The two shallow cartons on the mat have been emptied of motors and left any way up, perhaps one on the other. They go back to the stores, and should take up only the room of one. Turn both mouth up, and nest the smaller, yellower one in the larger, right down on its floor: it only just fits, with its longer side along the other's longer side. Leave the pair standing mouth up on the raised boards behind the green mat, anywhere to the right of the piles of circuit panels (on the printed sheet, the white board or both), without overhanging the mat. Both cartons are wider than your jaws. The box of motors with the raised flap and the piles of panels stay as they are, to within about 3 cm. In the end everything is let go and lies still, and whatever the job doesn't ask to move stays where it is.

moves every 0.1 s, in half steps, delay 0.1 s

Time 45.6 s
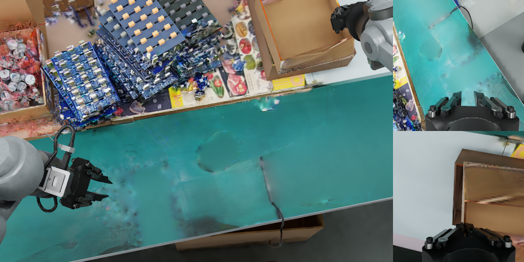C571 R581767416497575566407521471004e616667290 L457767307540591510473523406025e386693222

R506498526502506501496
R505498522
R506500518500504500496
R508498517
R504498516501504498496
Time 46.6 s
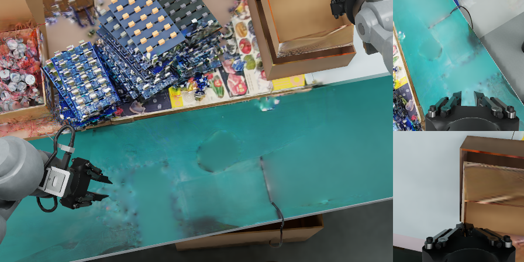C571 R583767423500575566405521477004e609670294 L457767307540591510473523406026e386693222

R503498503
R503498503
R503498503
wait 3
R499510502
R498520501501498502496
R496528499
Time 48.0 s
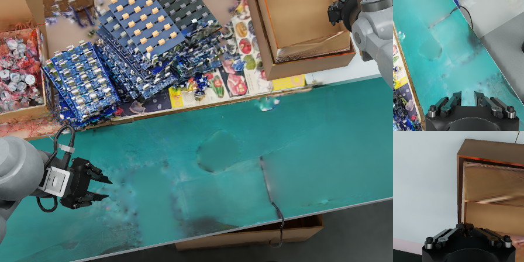C571 R583777423499574567405520477004e607676295 L457767307540591510473523406026e386693222

R501530498
R499526498
R499524502
R500530500
R500518500
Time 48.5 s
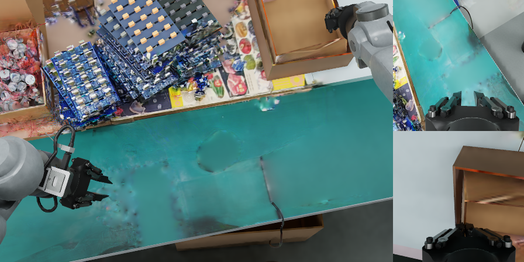C571 R583785423499575567405520477004e604680296 L457767307540591510473523406026e386693222

R500514500
R500512500
R498516499
R498514499
R499514502
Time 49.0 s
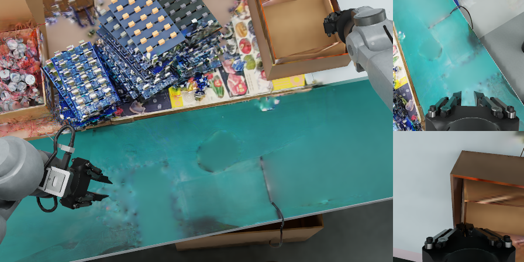C571 R583788423500575567405520477004e602683296 L457768307540591510473523406026e386693222

R500512500
R500510500
R498506499
R498504499
R498504499
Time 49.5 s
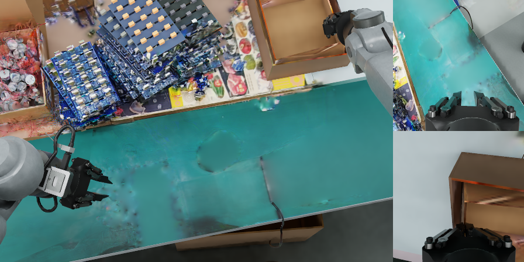C571 R583789423500574567405520477004e601684296 L457768307540591510473523406026e386693222

R499504498
R499504498
R499504498
R499504498
R499504498
R499504498498502499514
R499504498498502499509
R499502498500500500507
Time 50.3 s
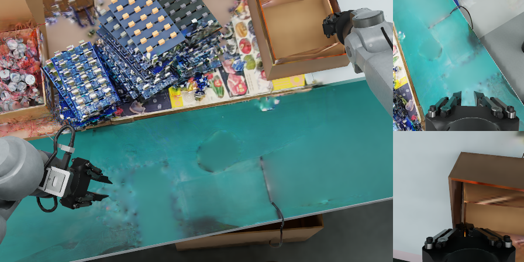C571 R583790423500575567405520477008e601684296 L457768307540591510473523406026e386693222

hold
hold
hold
R502482486
R501464471
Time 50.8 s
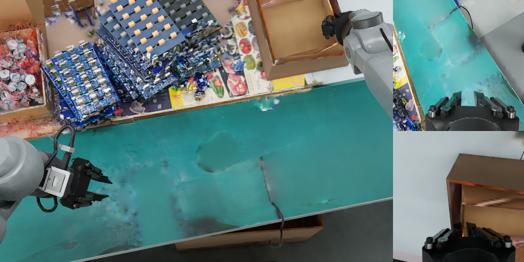C571 R583789422500575566405521477012e604682295 L457768307540591510473523406026e386693222

R502446461
R502438459
R503428457499500502537
R503420457500500500537
R505412458502500501528
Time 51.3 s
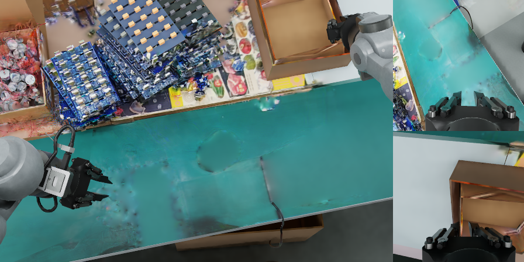C571 R583775412501575566405521477039e616672290 L457768307540591510473523406026e386693222

R502412459501500502510
R504446476
R502478492
hold
hold
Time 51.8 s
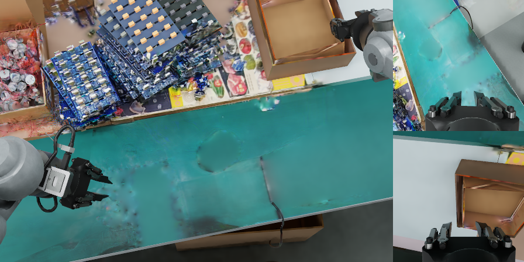C571 R583764407500575567405520477049e624665284 L457768307540591510473523406026e386693222

hold
hold
hold
hold
hold
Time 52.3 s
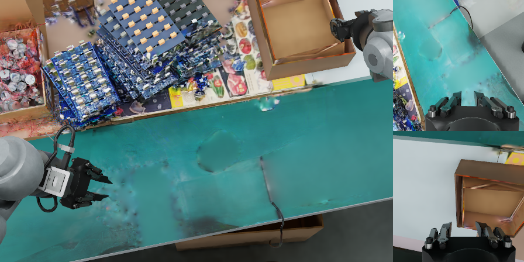C571 R583764406500575567405520477049e624665284 L457768307540591510473523406026e386693222

hold
hold
hold
hold
hold
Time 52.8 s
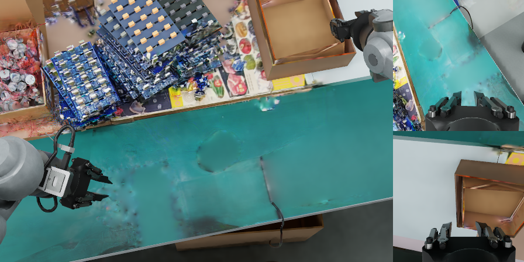C571 R583764406500575567405520477049e624665284 L457768307540591510473523406026e386693222

hold
hold
hold
hold
hold
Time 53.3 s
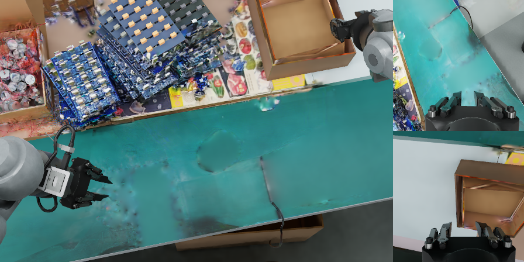C571 R583764406500575567405520477049e624665284 L457768307540591510473523406026e386693222

done
